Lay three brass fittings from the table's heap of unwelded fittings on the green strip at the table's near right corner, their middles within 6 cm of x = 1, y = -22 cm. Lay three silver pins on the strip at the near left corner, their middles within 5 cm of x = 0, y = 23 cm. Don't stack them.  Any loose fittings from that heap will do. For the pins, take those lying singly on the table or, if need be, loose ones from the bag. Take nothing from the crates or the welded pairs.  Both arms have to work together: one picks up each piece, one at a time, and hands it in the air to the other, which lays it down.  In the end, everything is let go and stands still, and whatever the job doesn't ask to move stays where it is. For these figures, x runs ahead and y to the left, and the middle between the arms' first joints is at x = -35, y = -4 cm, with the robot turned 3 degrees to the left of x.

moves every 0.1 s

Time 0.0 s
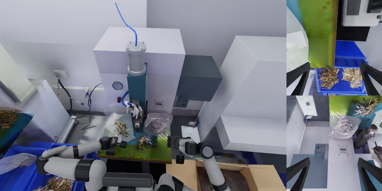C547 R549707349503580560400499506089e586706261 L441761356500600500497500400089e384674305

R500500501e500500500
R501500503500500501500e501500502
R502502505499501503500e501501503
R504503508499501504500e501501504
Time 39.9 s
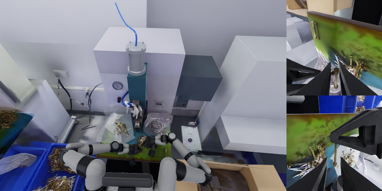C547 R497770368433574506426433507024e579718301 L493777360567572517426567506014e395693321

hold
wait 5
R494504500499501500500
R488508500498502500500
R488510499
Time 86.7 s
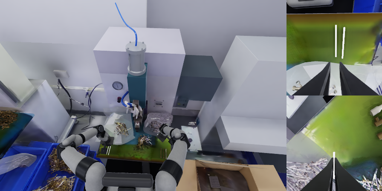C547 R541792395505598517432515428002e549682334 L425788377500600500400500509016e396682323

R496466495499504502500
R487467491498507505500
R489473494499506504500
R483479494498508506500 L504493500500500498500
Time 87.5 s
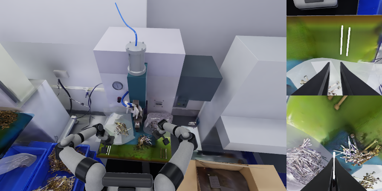C547 R525778389488599512418497443002e556673330 L429782376507600499401508509019e395679322

R482501483494508507500 L518477502500500491500
R478499485495508508500 L519481503500500490500
R472495486495511510500 L525484500499500487500
R479496489497507508500 L520488499499500490500
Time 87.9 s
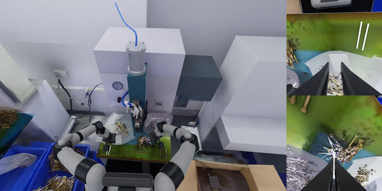C547 R516779383478597507413483454002e558675329 L436775376520598498403520509020e395677321

R478496490497507508500 L520492499499500490500
R473495487496511510500 L526492499499500486500
R477496489497508508500 L521494499499500489500
R478497489496508508500e509507496 L521497497498500490500
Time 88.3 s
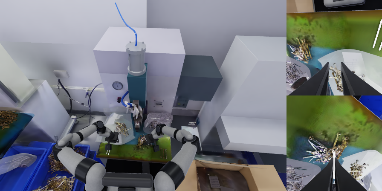C547 R505778378466594506411470465002e560676327 L445771376535594498407535509021e394678321

R473495489496511511500 L527494498499500486500
R478496488496508509500 L522494499499500489500
R479498487496508508500 L522495498499500490500
R474496488496511510500 L527493499499500487500
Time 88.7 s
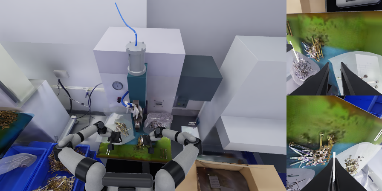C547 R495777375454588508412456479002e563679326 L453769376548587496413548508021e394680321

R478497487496507508500 L523495499499500489500
R478498486495507507500 L523496498499500489500
R475496488496510509500 L524494499499500488500
R478497486496507508500 L521495499499501490500
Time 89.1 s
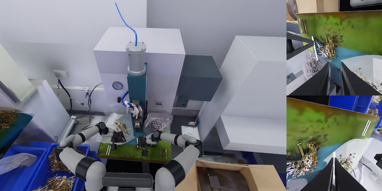C547 R484775371444582510417445491002e565682325 L461767375560580495421560507020e394683322

R484499488496506506500 L517499499499501493500
R487499491496506505500 L514502499499500495500
R485499489496505505500 L512503500500500496500
R488499491497504504500 L510502500500500496500
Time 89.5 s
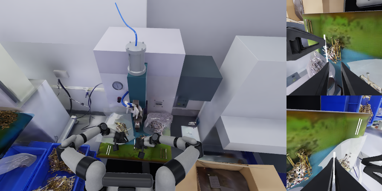C547 R478775368438578512422438499002e565685324 L466767375564576495424565506020e395685323

R490499491498503504500 L509501500500500497500
R495499494498502502500e504505497 L506501500
R497500494498502502500 L505502500
R496498497499502502500 L506504499
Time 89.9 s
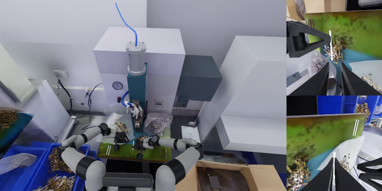C547 R476776366436576512424436503002e566688324 L467767375566575495425566506021e395686324

R494497497499502502500 L507504499
R494496497 L506505499
R494497496498502502500 L505505499
R494497496498502502500 L505506499
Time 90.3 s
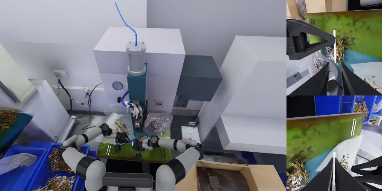C547 R474775366435575513425434505002e567688324 L469768375566575495426566506021e396687324

R495498497 L504505499
R497497498 L503503499
R499497499 L501503500
R499497499 L501502500
R499497499 L501502499
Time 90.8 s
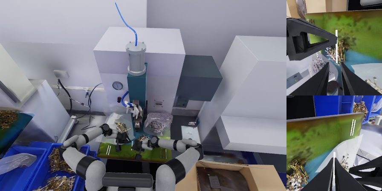C547 R473775365434574513426433506002e567689324 L470769375566575495426567507021e396687324

R499497499 L500502500
R499498500 L500502500
hold
hold
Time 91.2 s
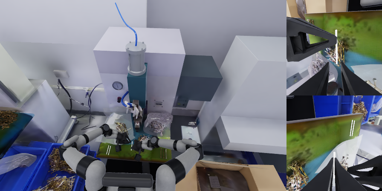C547 R473775365434574513426433507002e567689324 L470769374566575494426567506021e396688325

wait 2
L504506499499500499500
L508512498498499499500
L509513496
L508511497
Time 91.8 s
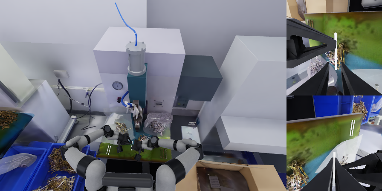C547 R473775365434574513426433507002e567689324 L473773374567574494426568505021e397691326

L507510499
L507510498
L505506498499500500485
L501504498500500501485
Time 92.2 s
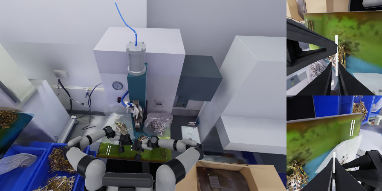C547 R473775365434574513426433507002e567689324 L475775374568573494427568504011e399693326

L499502499500500501495
hold
hold
hold
R500500499500500501519
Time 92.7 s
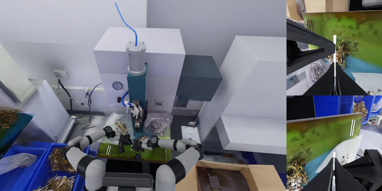C547 R473775365434574513426433507006e567689324 L475776374567574494426567504002e399693326

R500500499500500501519
R499500500500500501511
hold
hold
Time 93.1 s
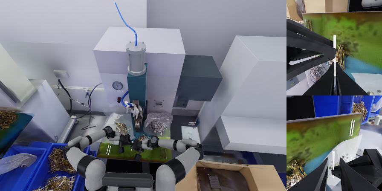C547 R473775365434574513426433507020e567689323 L475776374567574494426567504002e399693326

hold
R503498500 L487500500500500501500
R505495499 L474501501500500502500
R508492498 L463502501500500509500
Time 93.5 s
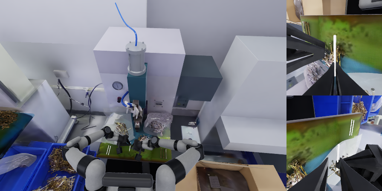C547 R474774365434574513426433507020e567688323 L469777373564576493424565505002e397691325

R509490499 L459502503501499516500
R506493498 L474498505502500511500
R508492497 L477498503502500511500
R510489495 L470501500501500516500
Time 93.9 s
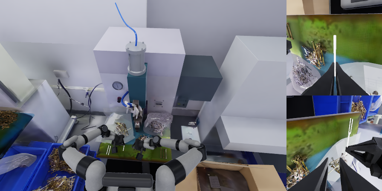C547 R477770365434574514426433507020e569685321 L457779374547588495412547507002e396686324

R513487496 L463500502502500519500
R513487496 L462498504502500519500
R511489496 L465499502502500519500
R509491497 L465500501502500518500
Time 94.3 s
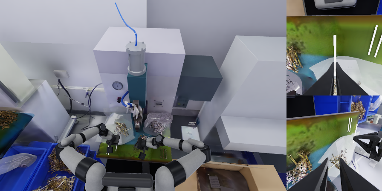C547 R481766364434574514426433506020e572680318 L441780374520598498402520509002e395680323

R506493497 L466507502502500517500
R505494496 L467513503502499516500
R503496496 L477512502501500511500
R502499496 L489519502500500505500
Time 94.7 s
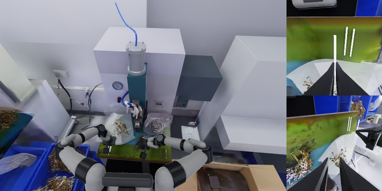C547 R483764364434574514426433506020e573678317 L430784375501600500400501509002e396680323

R500500496 L496530502
R500500496 L497535499
R500500497 L500529497
R500500497 L502521502
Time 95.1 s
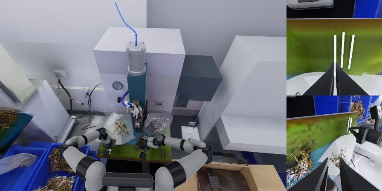C547 R483764364434574514426433507020e573678317 L428796374499600499400499509002e398687325

R500500498 L503516504
L503514502
L503507501501500499515
L503502502501500499515
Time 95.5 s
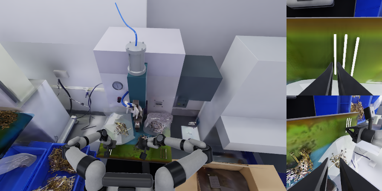C547 R483764363434574513426433507020e573678317 L428801375500600500400500509011e399690326

L502500502500500499509
hold
L502500501
L501500502
L501492501
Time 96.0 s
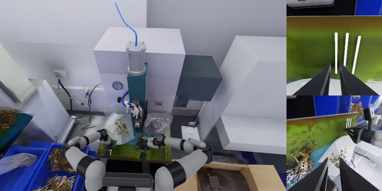C547 R483764363434574513426433507020e573678317 L428800375500600500400500509016e399690326

L501485500
L500481500
L496481502
L495485499
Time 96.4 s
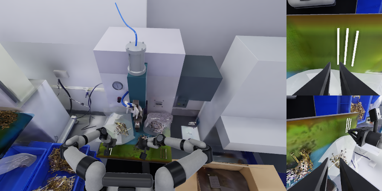C547 R483764363434574513426433507020e573678317 L429794376501600500400501509016e398686325

L497488499
L497491499
L498492499
L498493498
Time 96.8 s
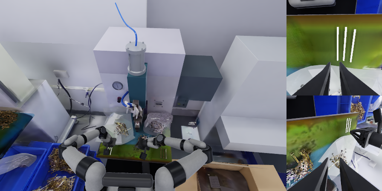C547 R483764363434574513426433507020e573678317 L429791376501600500400501509016e397684324

L498493499
L497493499
L498493499
L497494498
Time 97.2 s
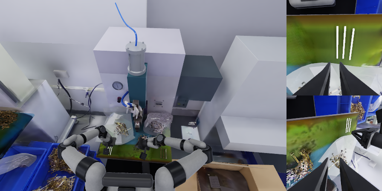C547 R483764363434574513426433507020e573678317 L429789376501600500400501509016e397683324

L498496499
L498498498
L498499498
L498499499
L498498499
L498499499
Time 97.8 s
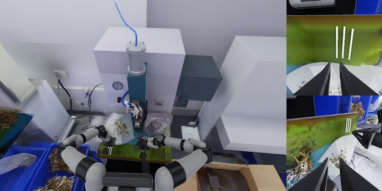C547 R483764363434574513426433507020e573678317 L429789375501600500400501509016e396682324

L499499500
hold
hold
hold
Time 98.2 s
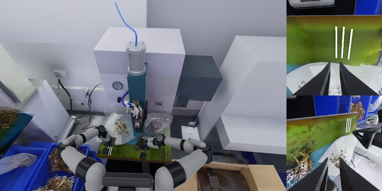C547 R483764363434574513426433507020e573678317 L428788375501600500400501509016e396682323

hold
hold
hold
hold
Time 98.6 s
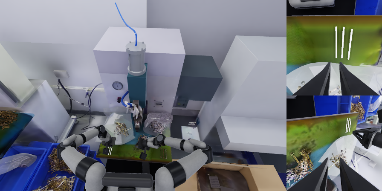C547 R483764363434574513426433507020e573678317 L428788375501600500400501509016e396682323

hold
hold
hold
hold
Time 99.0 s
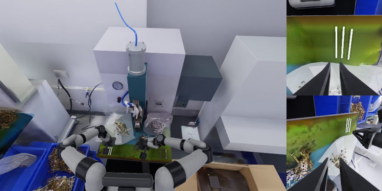C547 R483764363434574513426433507020e573678317 L428788375501600500400501509016e396682323

done
